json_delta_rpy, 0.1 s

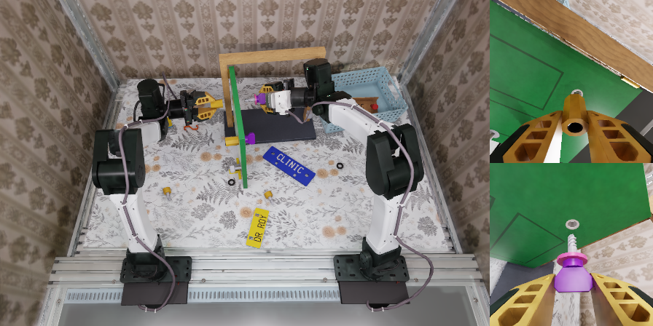R 457 -12 223, 28 90 -33, 64 8 77, 33. L 440 143 218, 16 -99 -2, 50 6 86, 24. Camera -181 22 950, 49 3 -87, 0 -100 -3

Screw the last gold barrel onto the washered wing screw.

{"right": {"grip": 0.00}, "left": {"position": {"x": 0.4, "y": 0.1, "z": -0.4}, "grip": 0.00}}
